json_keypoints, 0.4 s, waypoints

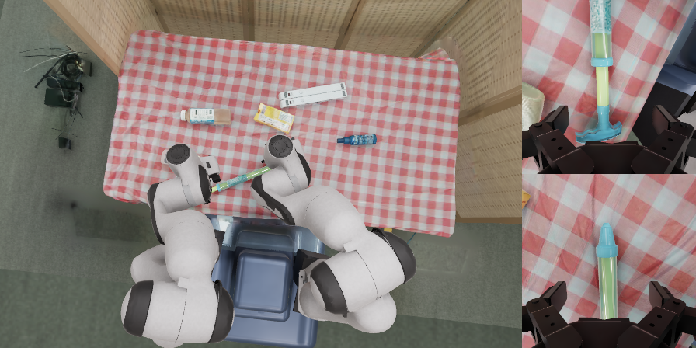R 374 26 90, 0 0 -100, -84 -54 0, 85. L 229 260 93, -19 -12 -97, -82 -53 23, 85. Camera 164 46 1376, 13 2 -99, 22 -98 1
{"right": {"points": [374.3, 26.1, 209.7, 418.1, 54.5, 89.6, 329.7, -1.9, 89.8]}, "left": {"points": [252.0, 275.0, 209.8, 186.1, 232.7, 104.8, 272.1, 287.9, 81.0]}}

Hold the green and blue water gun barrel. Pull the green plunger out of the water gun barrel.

{"right": {"points": [376.9, 26.8, 169.3, 406.5, 46.1, 49.0, 346.2, 6.1, 49.5]}, "left": {"points": [252.0, 268.3, 169.8, 200.0, 234.1, 61.0, 258.3, 273.4, 44.7]}}
